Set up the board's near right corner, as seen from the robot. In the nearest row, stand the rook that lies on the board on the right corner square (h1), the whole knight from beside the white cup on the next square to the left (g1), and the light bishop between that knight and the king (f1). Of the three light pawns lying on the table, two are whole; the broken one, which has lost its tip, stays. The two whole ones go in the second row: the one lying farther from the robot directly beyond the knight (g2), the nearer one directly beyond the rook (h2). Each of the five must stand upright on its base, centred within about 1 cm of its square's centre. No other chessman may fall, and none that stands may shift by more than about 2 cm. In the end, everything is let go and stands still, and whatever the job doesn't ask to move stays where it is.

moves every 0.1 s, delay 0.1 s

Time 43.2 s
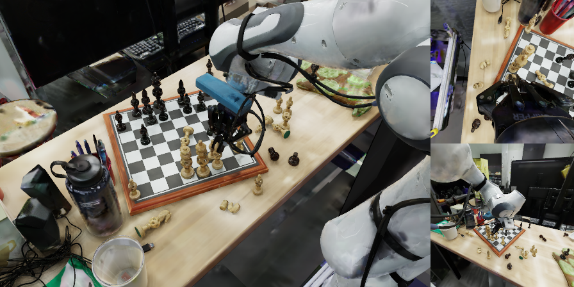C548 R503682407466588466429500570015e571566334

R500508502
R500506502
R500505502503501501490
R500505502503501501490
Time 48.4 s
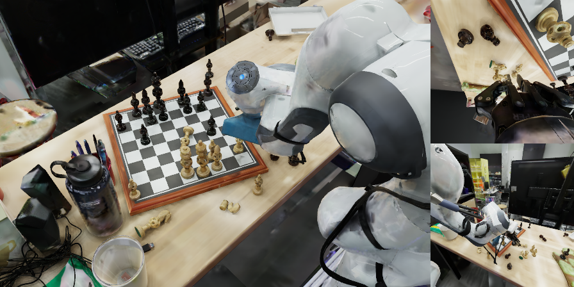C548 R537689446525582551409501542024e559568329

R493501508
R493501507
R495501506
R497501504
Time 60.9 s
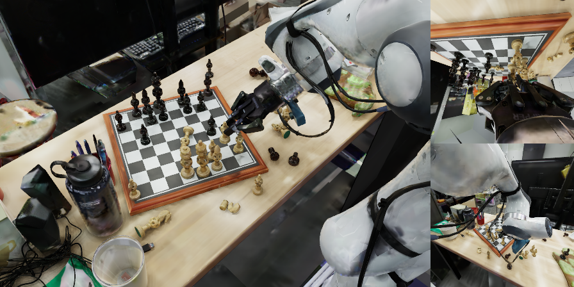C548 R508681421427566482525501403020e575566340

R501513498498500503490
R501513500
R501514500
R502514501
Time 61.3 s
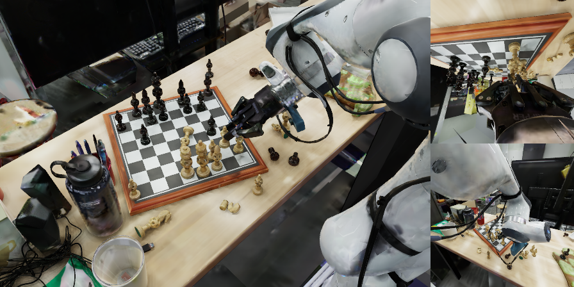C548 R508683420426564481525500403020e574566342

R502515501
R502513502
R502511502
R502509503
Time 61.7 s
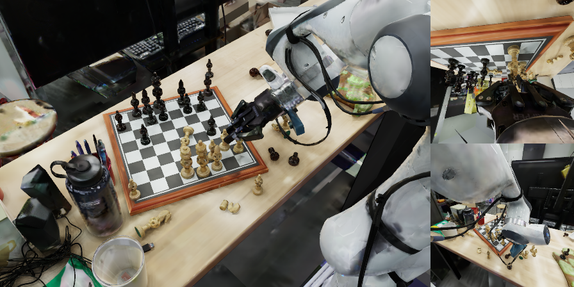C548 R508685420426564480525499403020e574567344

R502507503
R502506503
R502506503
R501506503
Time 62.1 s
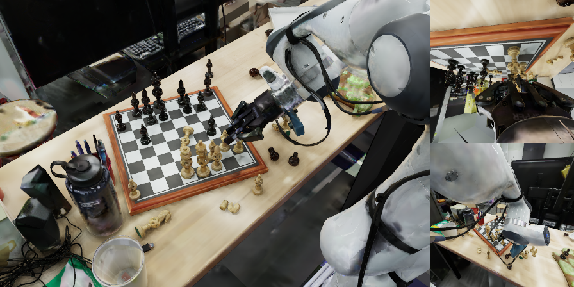C548 R508686420425564481525500403020e574567344

R500505502
R499503502
R498501502
R498499502
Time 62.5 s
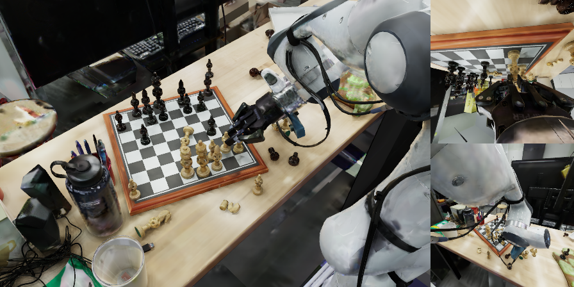C548 R508687420425563480525500403020e574567346

R498498502
R499499502
hold
hold
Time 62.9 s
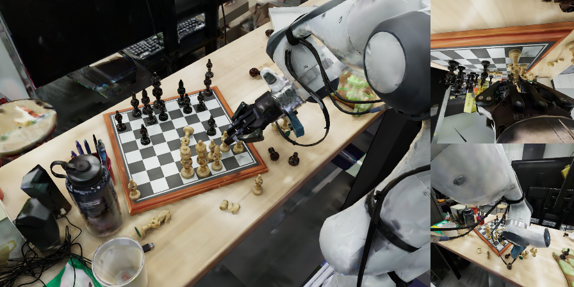C548 R508687420425563480526501403020e573567346

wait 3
R500503499
R500506499
R500508499499500499490
R500510500
R500510500
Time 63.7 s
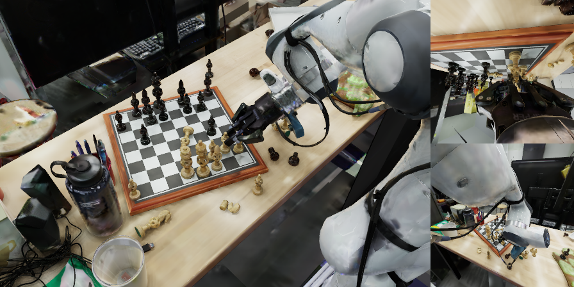C548 R508689420426564480525500403020e573567347

R500508500
R500504501
R500502501
hold
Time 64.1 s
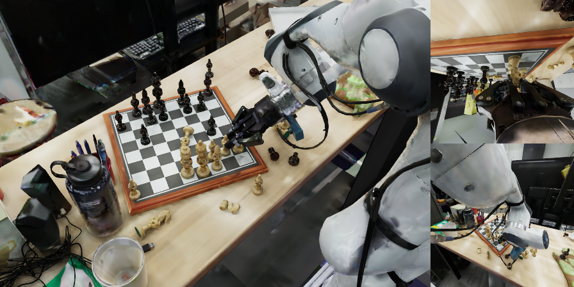C548 R508691420426564480525498403020e573568349

hold
hold
R500500500500500500514
R500500500500500500509
R500500500500500500509
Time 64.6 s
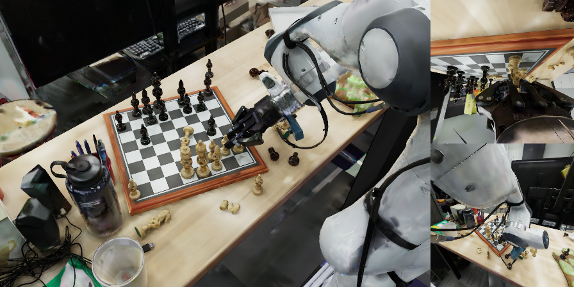C548 R508691420426564480525499403027e573568349

hold
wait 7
R506491501
R512482503
R510467499
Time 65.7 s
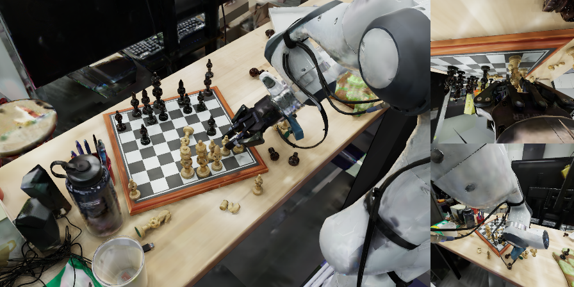C548 R509690422426564481525500403029e573567347

R507453492499500499500
R498447482495505497500
R490446475492509495500
R487454470488513493500
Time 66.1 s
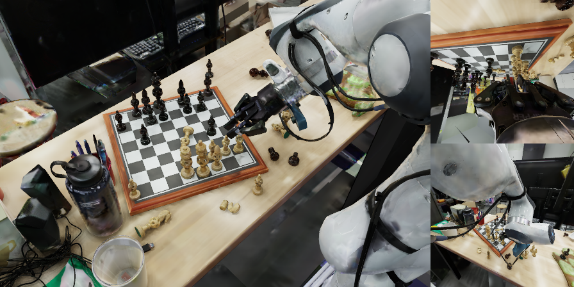C548 R508679423425564484520498402029e574566340

R487464467485515490500
R490473469483517488500
R492480473482518487500
R493483476482519487500
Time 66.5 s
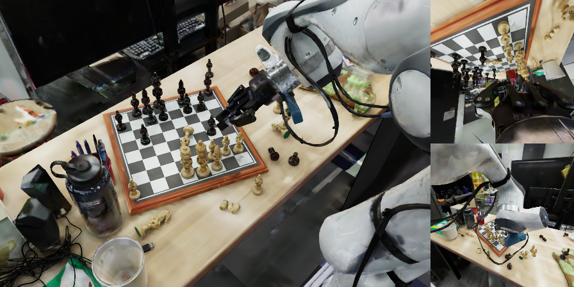C548 R502668417428568485504482402029e575566327

R494485478482519487500
R494487478483520487500
R494487479483520487500
R494488478483520487500
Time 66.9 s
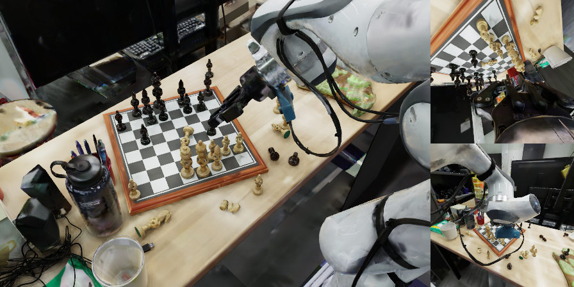C548 R498664413432572485483465408029e575566320

R494488478483521487500
R495489478483521487500
R495490479484521487500
R495492478484521487500
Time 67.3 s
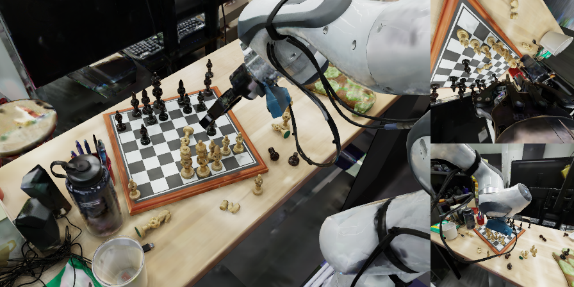C548 R494660408437576484462452421029e575567313

R495493478484522487500
R496496478484522487500e504506477
R496498478484522488500e503506479
R496500478484522488500
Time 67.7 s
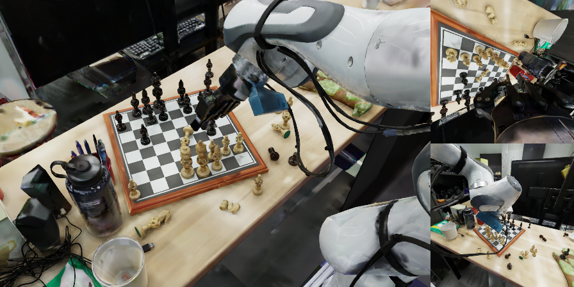C548 R491659403442580484442445439029e575569309

R495503477484522488500
R496507476484522489500
R496509476484522489500
R498511477484523490500
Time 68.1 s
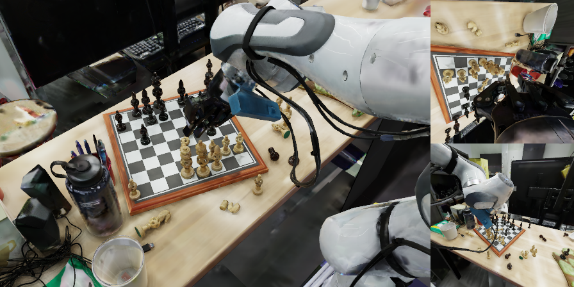C548 R487660397445582482427443462029e574569306

R498512478484524491500
R498514479484524492500
R497514480484525493500
R497515482484525494500
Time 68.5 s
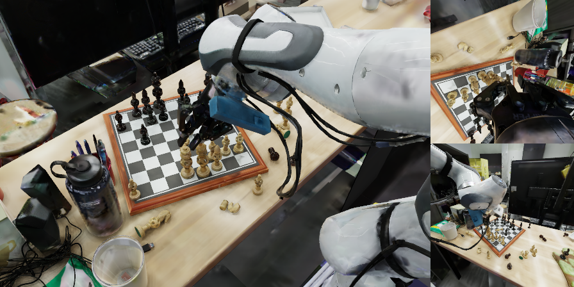C548 R484663391447583479418445488029e573570304

R497515483484525494500
R498516483484525494500
R498516484484524493500
R498517484483524493500
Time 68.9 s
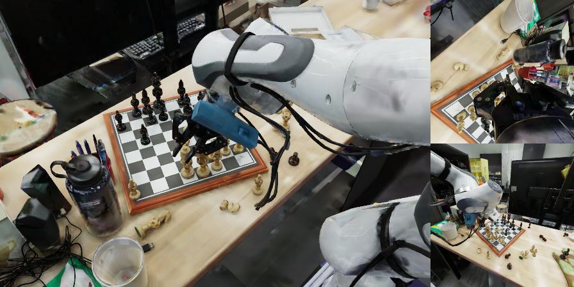C548 R481668386447582477415449516029e572570304

R497517485483524493500
R496517486482524493500
R495518486482523493500
R495519487481523493500
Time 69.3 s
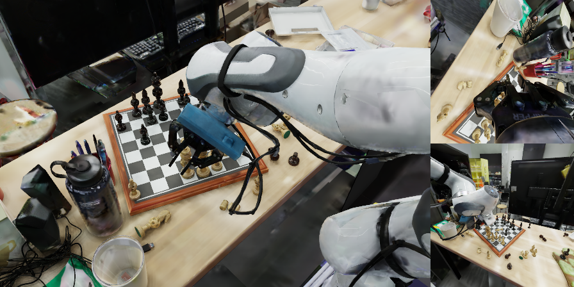C548 R479672382446581475419459542029e571570304

R495520487481523493500
R495520487480523493500
R494520487480522493500e497496515
R493521486480522493500
